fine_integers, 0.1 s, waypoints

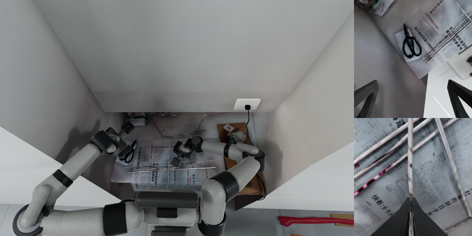R 338 -32 47, -1 13 -99, 46 88 11, 3. L 277 253 344, 31 0 -95, -63 -75 -21, 89. Camera -90 -43 1241, 50 3 -87, 3 -100 -2
33847,-3190,4687,-7340,-30075,-1896,344,27724,25283,34430,-27996,10664,-4470,8906

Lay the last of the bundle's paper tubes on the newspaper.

30009,-2108,4949,-5445,-30356,-1386,5,27724,25283,34430,-27996,10664,-4470,8906
